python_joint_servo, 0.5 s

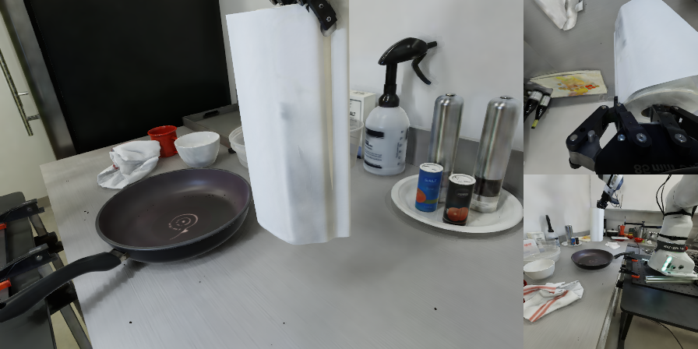R joints 3 5 -41 -126 38 161 -51, 530 -403 375, 54 -20 -81, 32 95 -2, 34. Camera 260 -673 390, 50 75 -44, 80 -59 -9
arm.servo_j([0.056, 0.081, -0.711, -2.194, 0.665, 2.802, -0.892])
arm.gripper.move(0.034)

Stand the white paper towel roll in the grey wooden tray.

arm.servo_j([0.093, 0.073, -0.750, -2.196, 0.622, 2.776, -0.838])
arm.gripper.move(0.000)
